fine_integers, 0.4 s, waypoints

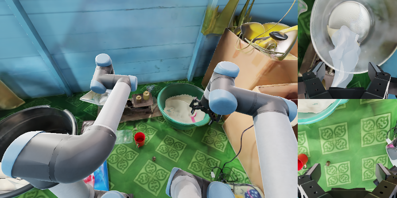R 326 -216 440, -4 3 -100, -68 -73 1, 85. L 646 285 355, 29 5 -96, 81 52 27, 66. Camera -43 71 1008, 66 -4 -75, -4 -100 1
32626,-21613,43988,-29114,11449,731,8496,64552,28490,35514,14017,25348,2746,6625

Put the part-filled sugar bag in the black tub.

32622,-21611,43983,-29114,11449,733,8494,64903,28494,33869,14101,25331,2727,6227
